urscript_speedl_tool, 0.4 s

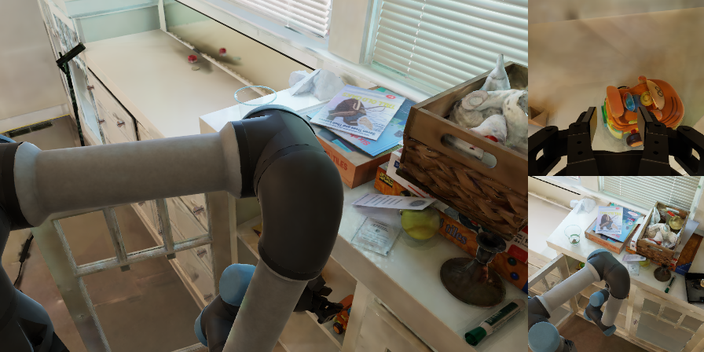R 154 805 580, 71 62 32, 42 0 -91, 41. Camera 908, 0 61 79, 100 0 0

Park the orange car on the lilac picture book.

speedl(in_tool([0.019, 0.000, 0.114, 0.00, 0.00, 0.00]), a=5)
rq_move(132)
